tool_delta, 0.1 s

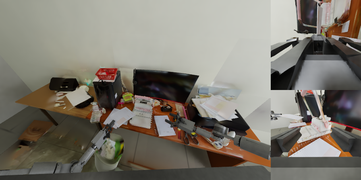R 294 699 506, -75 18 63, 64 0 77, 74. L -183 698 448, 46 -1 89, 2 100 0, 0. Base. Camera 845, 0 61 79, 100 -1 0

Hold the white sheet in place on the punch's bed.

R500500500 L524496514500520499499 B500500500
